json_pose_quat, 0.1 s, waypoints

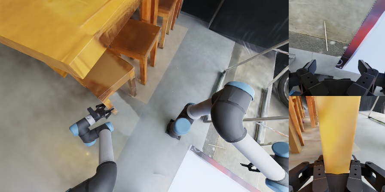R -557 189 191, 26 90 -34, 96 -27 1, 40. L 432 315 193, -40 -11 -91, 26 -97 0, 85. Camera -187 79 1071, -18 34 -92, 88 47 0
{"right": {"position": [-0.557, 0.189, 0.191], "rotation": [0.344, -0.651, -0.497, -0.459], "gripper": 0.040}, "left": {"position": [0.432, 0.315, 0.193], "rotation": [0.029, 0.968, 0.128, -0.213], "gripper": 0.085}}

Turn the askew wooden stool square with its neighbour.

{"right": {"position": [-0.539, 0.198, 0.198], "rotation": [0.367, -0.628, -0.526, -0.441], "gripper": 0.000}, "left": {"rotation": [0.030, 0.968, 0.130, -0.214]}}
